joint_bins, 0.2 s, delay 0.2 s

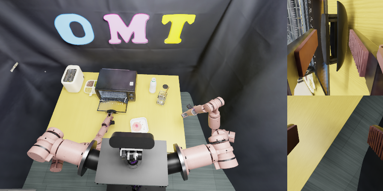R joints -77 62 119 -136 55 131 -4, 372 -374 188, 34 12 -93, 54 -84 9, 75. L joints -72 -87 160 -112 67 79 10, 372 233 75, 81 -9 -58, -58 2 -81, 37. Camera -145 -34 1276, 52 0 -85, 3 -100 2

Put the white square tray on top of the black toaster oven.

108 155 101 116 94 102 144 194 105 124 99 120 40 129 147 189
